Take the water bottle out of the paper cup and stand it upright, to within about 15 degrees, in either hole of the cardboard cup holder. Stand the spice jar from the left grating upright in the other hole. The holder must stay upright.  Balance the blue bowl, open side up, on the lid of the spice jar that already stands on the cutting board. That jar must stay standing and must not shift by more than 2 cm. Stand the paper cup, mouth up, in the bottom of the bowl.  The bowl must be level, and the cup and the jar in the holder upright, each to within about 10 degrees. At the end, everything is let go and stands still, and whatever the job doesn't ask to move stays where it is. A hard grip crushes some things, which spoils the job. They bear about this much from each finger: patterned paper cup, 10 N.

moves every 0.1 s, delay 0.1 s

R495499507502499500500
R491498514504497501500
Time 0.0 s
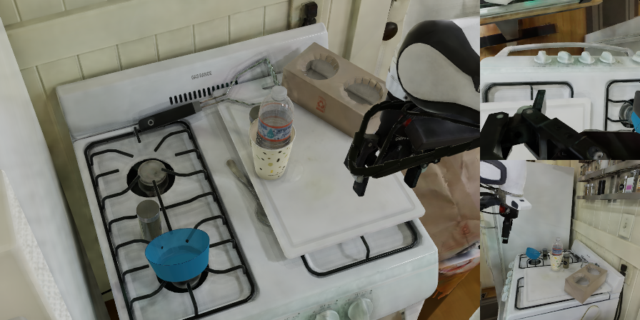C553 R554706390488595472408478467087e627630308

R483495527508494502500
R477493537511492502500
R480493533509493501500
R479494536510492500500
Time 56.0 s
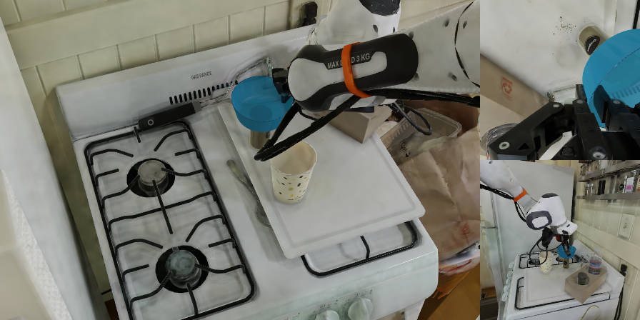C553 R523734467470591528405474482018e593620359

R500500503500500500515
R500500502500500500507
hold
hold
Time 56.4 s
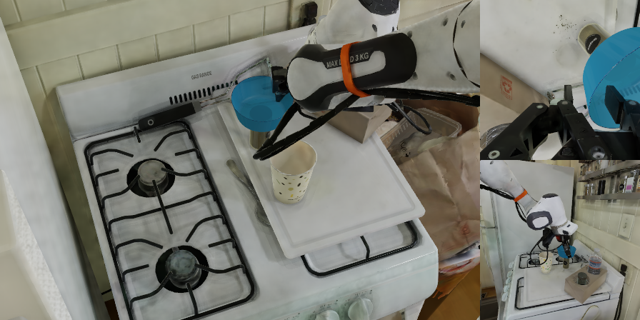C553 R523734467470591528405474482038e592620359

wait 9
R503491497
R506483494
R510469488500502499500
R514458481499504498500
R513458474497511496540
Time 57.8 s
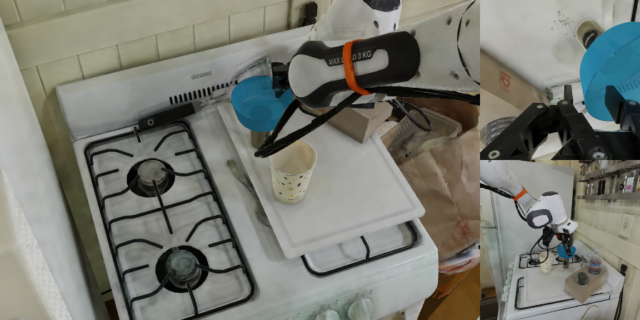C553 R523730467470591529405474482038e594620358

R511463469496517494540
R508474467496522492540
R505483468496525491537
R504489470496527490529
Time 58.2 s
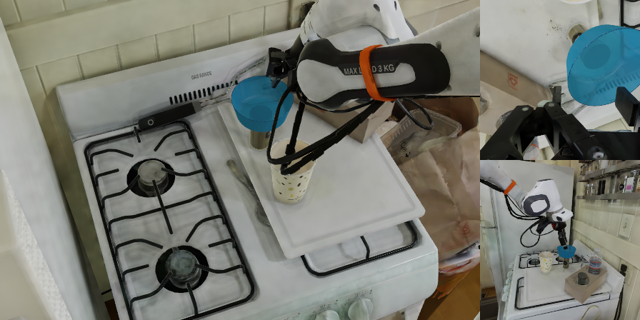C553 R523720461477593529403477496062e599618350

R504490474496528489521
R504489476497528489513
R503488478498528489500
R502489476501528488500
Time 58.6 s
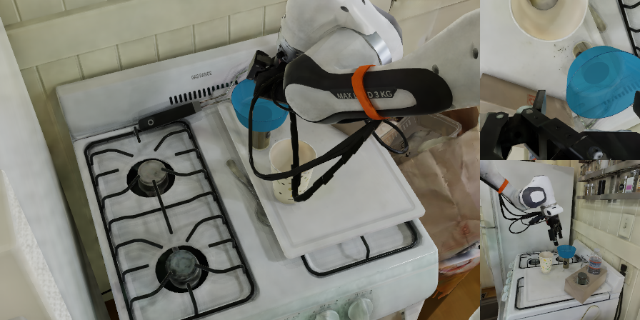C553 R520718451492596527403486522087e599618346

R501491474504528486500
R497496470510525485500
R494501467514522484500
R492508467519515484500
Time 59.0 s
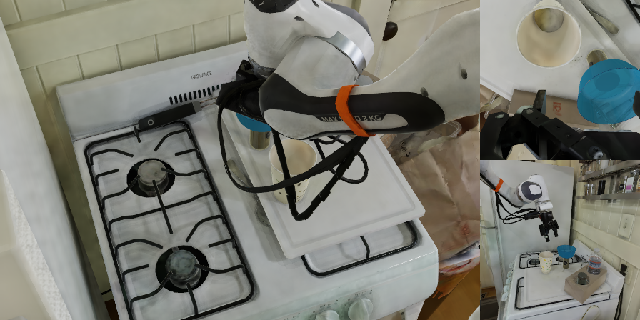C553 R518716441510595529410496544087e596618344

R491512469522510484500
R491515471524506485500
R492517471525503485500
R494519473526502485500
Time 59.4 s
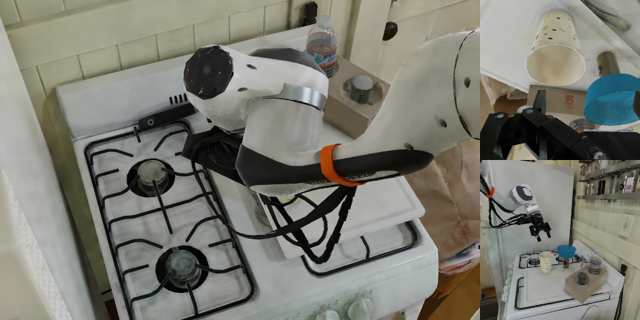C553 R513719431526587543414501551087e593619343

R494521475526501486500
R495526482526501487500
R497529489525501488500
R498524497520501491500
